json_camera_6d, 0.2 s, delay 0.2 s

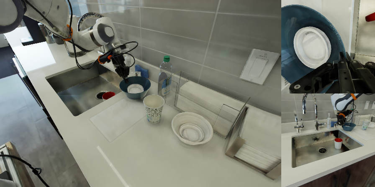R -85 -76 820, 32 89 32, -61 -7 79, 4. Camera 497, -4 -79 -62
{"arm": {"position": [-0.085, -0.076, 0.820], "rotation": [-0.727, 0.451, -0.518, -0.607, -0.070, 0.791], "gripper": 0.004}}

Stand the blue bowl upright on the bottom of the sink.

{"arm": {"position": [-0.124, -0.111, 0.803], "rotation": [-0.727, 0.451, -0.518, -0.607, -0.070, 0.791], "gripper": 0.000}}
